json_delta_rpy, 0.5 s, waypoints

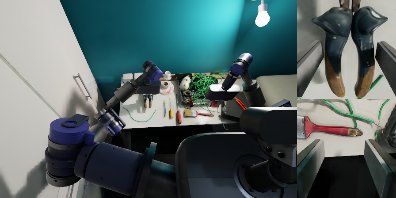R 417 -192 124, 0 0 -100, 0 -100 0, 40. L 513 219 51, 1 0 -100, 0 -100 0, 54. Camera -99 214 943, 56 0 -83, 0 -100 0

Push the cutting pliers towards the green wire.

{"right": {"position": {"x": 1.6, "y": -1.6, "z": 0.4}, "rotation": {"roll": 0.3, "pitch": 0.1, "yaw": 0.1}, "grip": 0.43}, "left": {"position": {"x": -0.6, "y": -1.9, "z": -30.6}, "rotation": {"roll": -0.3, "pitch": -0.1, "yaw": 0.3}, "grip": 0.20}}
